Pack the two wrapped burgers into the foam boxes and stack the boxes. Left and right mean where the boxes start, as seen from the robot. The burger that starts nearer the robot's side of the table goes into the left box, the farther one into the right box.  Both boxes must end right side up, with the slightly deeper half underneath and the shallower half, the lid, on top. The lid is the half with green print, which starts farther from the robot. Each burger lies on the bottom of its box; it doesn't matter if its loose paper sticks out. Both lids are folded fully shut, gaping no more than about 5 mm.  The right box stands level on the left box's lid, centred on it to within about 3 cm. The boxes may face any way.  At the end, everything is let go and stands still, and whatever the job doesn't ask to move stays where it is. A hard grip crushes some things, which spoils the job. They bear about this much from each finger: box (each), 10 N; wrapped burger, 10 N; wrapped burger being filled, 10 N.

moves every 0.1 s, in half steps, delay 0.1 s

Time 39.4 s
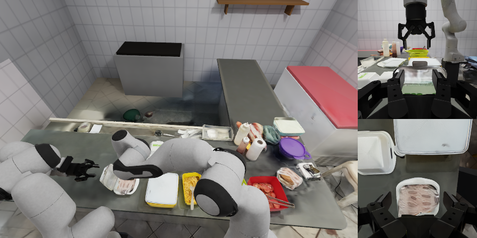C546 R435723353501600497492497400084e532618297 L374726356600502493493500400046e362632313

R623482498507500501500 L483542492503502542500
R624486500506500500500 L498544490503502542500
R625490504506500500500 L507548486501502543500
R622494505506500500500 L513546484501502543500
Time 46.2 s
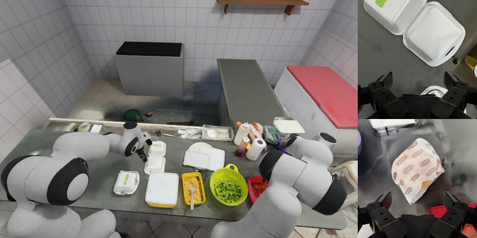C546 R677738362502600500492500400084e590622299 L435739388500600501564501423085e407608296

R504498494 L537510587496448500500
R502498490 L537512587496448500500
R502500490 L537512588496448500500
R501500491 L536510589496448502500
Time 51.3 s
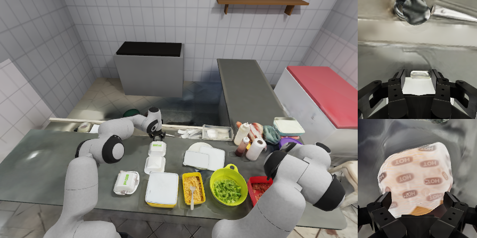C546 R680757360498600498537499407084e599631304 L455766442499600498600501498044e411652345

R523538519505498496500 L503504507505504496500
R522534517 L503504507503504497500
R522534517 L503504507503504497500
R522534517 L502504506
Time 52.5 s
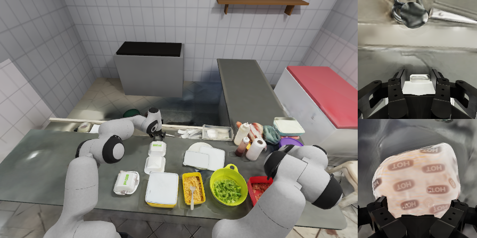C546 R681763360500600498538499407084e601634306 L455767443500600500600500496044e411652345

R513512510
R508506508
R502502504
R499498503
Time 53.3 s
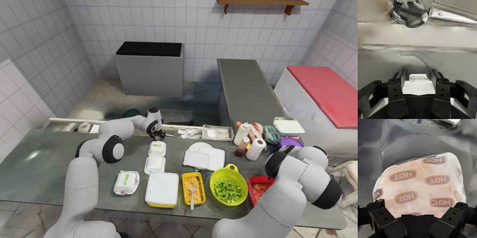C546 R683765362500600500538500408084e603637306 L455767443501600500600499497044e411652345

R497496497
R497496497
R497496497
R497496497
R497496497
R497496497
R497496497
R496498495
R496498495
R496500495
R497500497
hold
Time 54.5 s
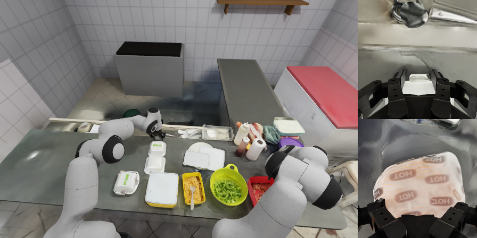C546 R683765362500600500538500408084e603636306 L455767443501600500600499497044e411652345

hold
hold
hold
R500500500500500500486 L499502498
R500500500500500500486 L499504498
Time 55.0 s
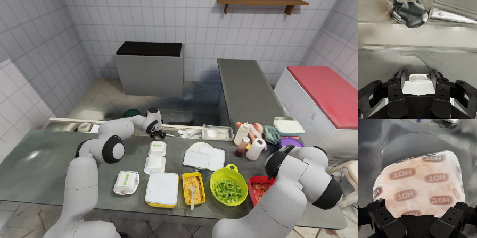C546 R683765362500600500538500408083e603636306 L455767443501600500600499497044e411652345

R500500500500500500490 L499506498
L498508496
R499504498 L498510496
R499504498 L498512496
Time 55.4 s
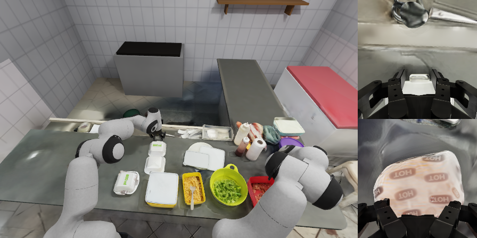C546 R683765362500600500538500408071e603636306 L455767443501600500600499497044e411652345

L498514496
L499516498
L500514500
L500514500
L503512501502500499489
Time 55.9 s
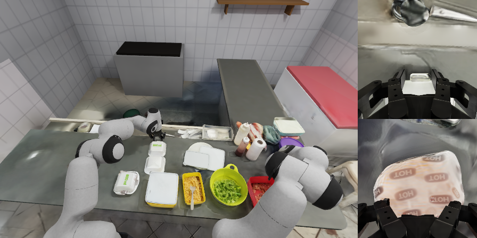C546 R683765362500600500538500408071e603636306 L455768442500600499600500497044e411652345

L503510501502500499489
L503510501502500499492
L503510501
L503510501
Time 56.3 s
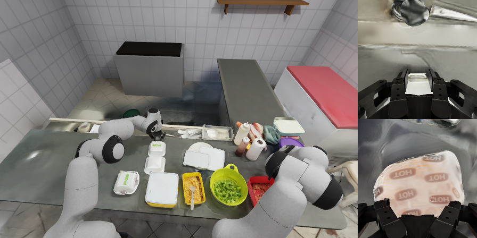C546 R683765362500600500538500408071e603636306 L455768442500600499600500497033e411652345

L503510501
L503510501
L501510502
L501510502
L500510500
R500486500 L501488502
R500468500 L501466502
R500438500 L500436500
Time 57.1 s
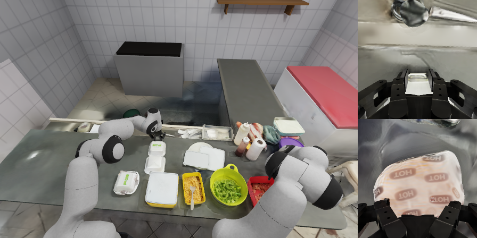C546 R683765362500600500538500408071e603636306 L455768442501600500600499497034e411652345

R500410500 L499408498
R494384500 L497386484
R487366499 L495376467499500503500
R476364495 L494374450503500503500
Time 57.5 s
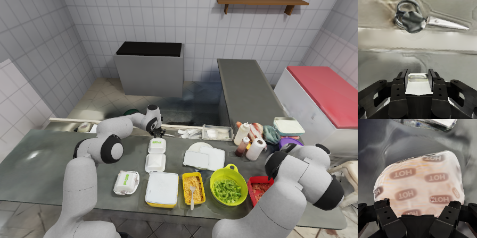C546 R683758362500600500538500407071e601633304 L456758444502600502600498497034e411647342

R467368490 L492374440508500503500
R458376483 L491374432512500502500
R452382479 L490374430516500502500
R444388476 L489370433518498501500
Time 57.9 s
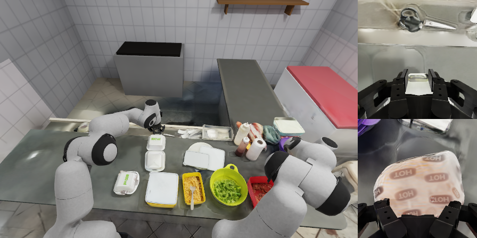C546 R679743362499600502539502408071e595625299 L456742440502600508600498496034e410635334

R439390474495502498500 L489366437520498502500
R453414476494502496500 L491370447518496501500
R470436480496502495500 L493378457514496503500
R487458484496502495500 L494394466510496502500
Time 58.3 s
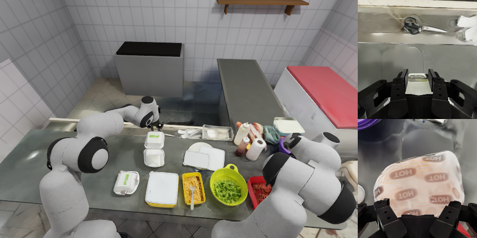C546 R672732360498600502539502408071e589618293 L455724435502598517600499495034e410622322

R496470486496502495500 L496428476505496502500
R502474488496502495500 L498442479
R503474492496502495500 L499450481
R503472497 L499452483
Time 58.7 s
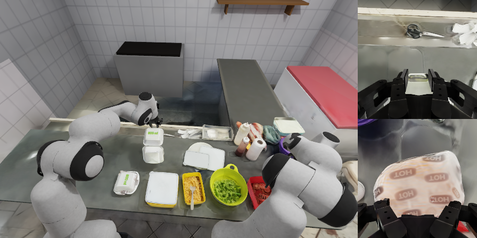C546 R671731359499600501539501408071e587616292 L455713434502597522600499496034e410617315

R499478498 L499450483
R498486501 L500452485
R498496501 L501454487
L502458490
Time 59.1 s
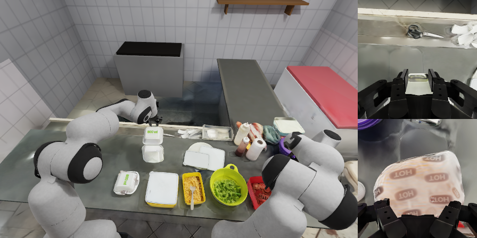C546 R671727358501600500538500408071e586615290 L454708433501597523600499497034e410615312

R499506503 L503460492
R501506502 L503460492
R502504504 L504462494
R503504503 L504468494
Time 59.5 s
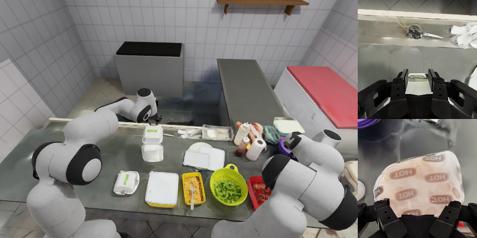C546 R671727358500600500538500408071e586615290 L454705432501597523600500497034e410615311

R503504503 L504472494
R503504503 L503478492
R505504502 L503480492
R505502502 L503480492
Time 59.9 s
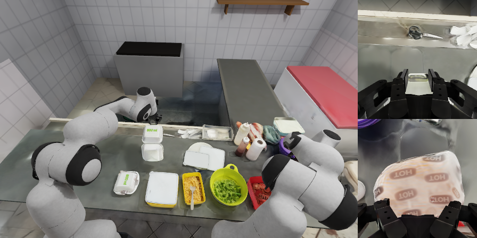C546 R670727358500600500538500408071e586615290 L454704432501597523600500497034e410614311

R505502502 L503480492
R505500502 L502482495
R505500502 L501486497
R505498502 L500494500
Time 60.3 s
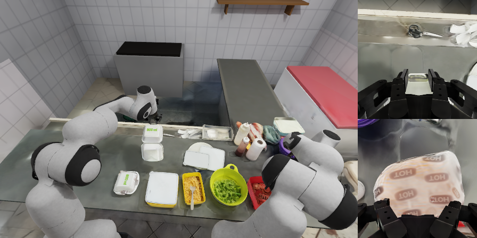C546 R670728358500600499538499408071e586615290 L454702432501598521600500497034e410614310

R505498502
R505500502
R503500501 L500504500
L502504499
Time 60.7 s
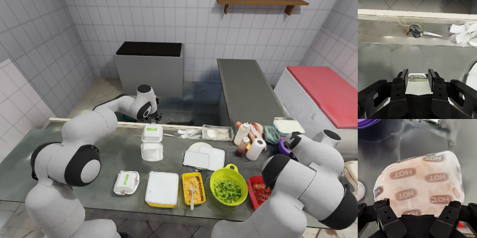C546 R671727358500600500538500408071e586615290 L454701431501598521600500497034e410614310

L502504499
L502504499
L502504499
L502504499
L500504500
L500504500
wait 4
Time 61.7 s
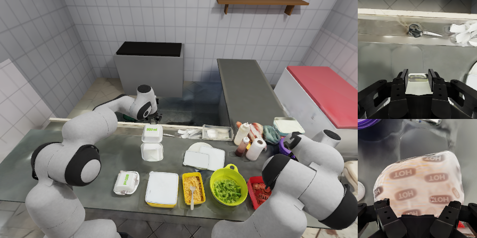C546 R671728359500600500538500408071e586615290 L454701431501598520600500497034e410614310

hold
R483496496 L513500501502510499500
R466492492 L524500501502520499500
R439486484 L543500504502534499500
R416480477500504500500 L557500506501544497500
R396474470 L565500514501550497500
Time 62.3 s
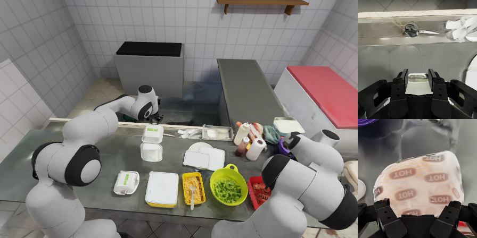C546 R668728359500600499538500408071e585615289 L458701430502598520599501486034e410614311

R388472467501506497500 L568498521501554497500
R384472467501506497500 L564496527501554497500
R384476467503506497500 L560496529501554497500
R386478468503508497500 L552496526501554497500
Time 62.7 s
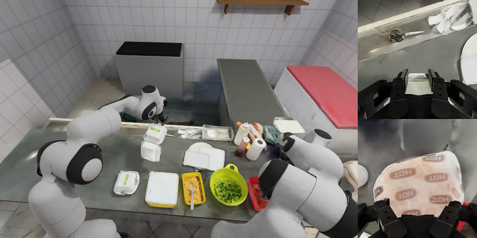C546 R655724356499600498536499407071e579610283 L467702431508598519592501460034e411616313

R387482469503508497500 L545498520499556498500
R388484471503508497500 L533496510499556498500
R388486471505508496500 L523492503498556496500
R389486473505508496500 L508488494502554495500
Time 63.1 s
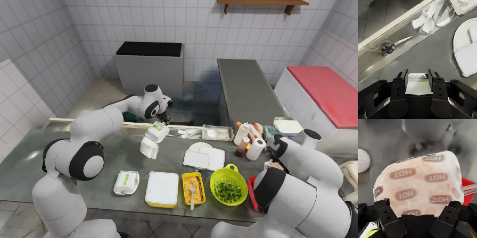C546 R641722354499600498533499405071e571606274 L474702432513598517577501436034e410618317

R389488473505508496500 L498484486503554492500
R390488475503508497500 L485474474510550487500
R392490476503508497500 L474468463514548481500
R393490478503508497500 L457462449519544477500
